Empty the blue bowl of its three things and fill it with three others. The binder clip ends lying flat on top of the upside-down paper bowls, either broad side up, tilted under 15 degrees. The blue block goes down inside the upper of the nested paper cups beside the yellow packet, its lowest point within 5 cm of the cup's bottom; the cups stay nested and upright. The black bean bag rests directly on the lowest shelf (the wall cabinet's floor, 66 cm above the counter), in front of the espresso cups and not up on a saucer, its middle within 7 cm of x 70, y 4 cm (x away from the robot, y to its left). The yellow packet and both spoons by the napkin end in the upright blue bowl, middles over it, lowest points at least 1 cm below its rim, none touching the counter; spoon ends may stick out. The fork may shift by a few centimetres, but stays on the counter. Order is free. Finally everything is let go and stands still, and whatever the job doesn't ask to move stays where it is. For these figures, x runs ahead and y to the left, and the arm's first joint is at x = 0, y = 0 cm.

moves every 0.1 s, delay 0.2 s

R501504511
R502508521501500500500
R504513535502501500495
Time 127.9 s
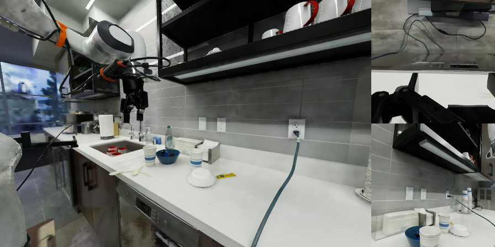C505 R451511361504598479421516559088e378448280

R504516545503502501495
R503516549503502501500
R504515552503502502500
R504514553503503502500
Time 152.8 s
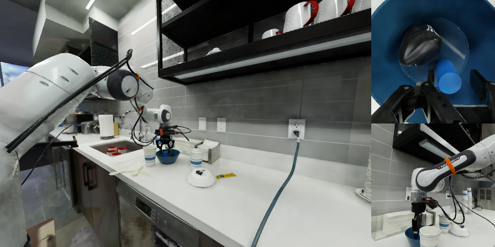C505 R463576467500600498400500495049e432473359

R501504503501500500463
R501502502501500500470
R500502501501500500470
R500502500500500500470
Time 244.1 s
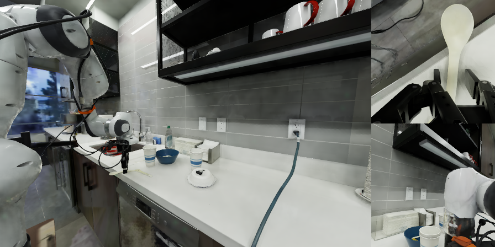C505 R411589424500600499468501595036e406448334

R499500500500499500467
R500500500500499500476
R500500500500500500486
R501500500500500500488
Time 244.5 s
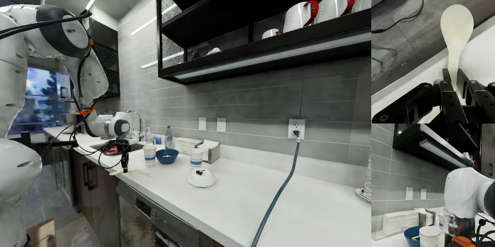C505 R411589425501600499468501595013e406448334

R501500500500500500488
R493498497500500500488
R484496494
R477491491
R473486489
R479470489
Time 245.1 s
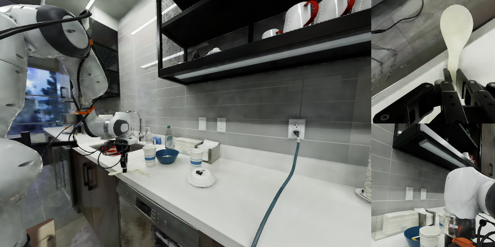C505 R409589424501600499467501594012e405448333

R486455490
R494437491500502498490
R498423491501502496490
R508419499501502494490
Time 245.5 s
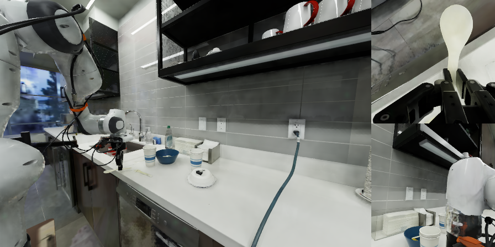C505 R403583424502600500466500594012e403446329

R517420506501501493490
R528438512500501493490
R535457517500502494490
R541472520499502495490
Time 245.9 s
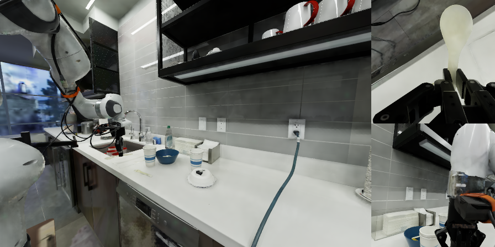C505 R406562426507600504466499594012e400443316

R532485515498502496490
R532490517497501497490
R533492521497500497490
R538491525497500497490
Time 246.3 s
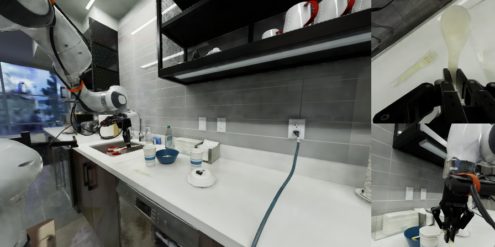C505 R416552431513599507468497595012e401443314

R531493520497499498490
R532493522497499498490
R534493523497499497490
R539491526497499496490
